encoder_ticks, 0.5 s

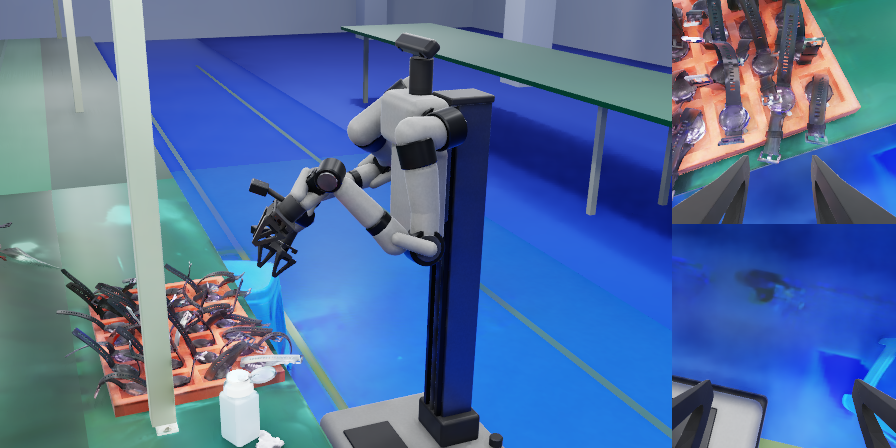R joints 42 49 17 -134 34 46 -4, 367 -286 -85, 56 13 -82, 21 -98 -2, 89. L joints 6 15 -6 -149 35 88 19, 497 111 172, 70 -23 -68, -31 -95 0, 39. Torso joints 607. Base. Camera 928 1781 834, -33 -88 -34, -94 35 0
2525,2610,2237,527,2438,2568,2005,89,2119,2221,1982,352,2451,3054,2268,39,607,0,0,2048

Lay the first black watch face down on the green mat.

2525,2610,2237,527,2438,2568,2005,89,2119,2265,1947,400,2368,3002,2268,38,607,0,0,2048
